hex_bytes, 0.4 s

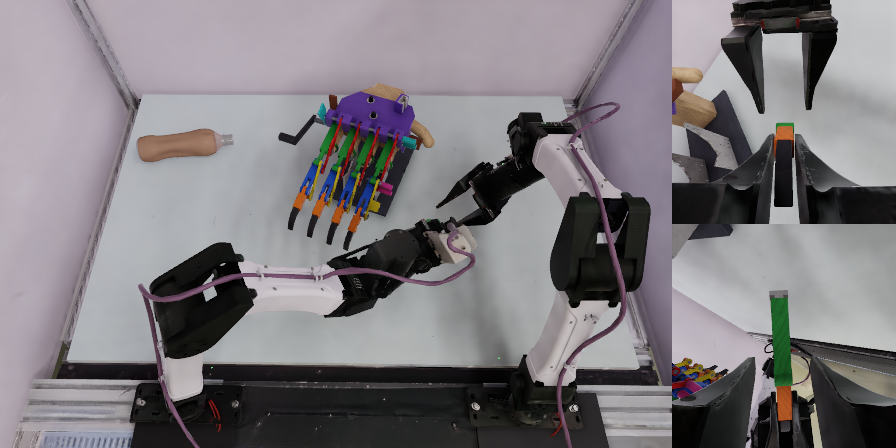R 213 827 510, -60 80 3, 56 44 -70, 43. L 171 796 456, 71 20 67, 52 48 -70, 14. Camera 958, -1 86 51, 100 1 0

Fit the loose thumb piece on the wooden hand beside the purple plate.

8048038018037F88067CC8038017FD8087FD7FDFEE
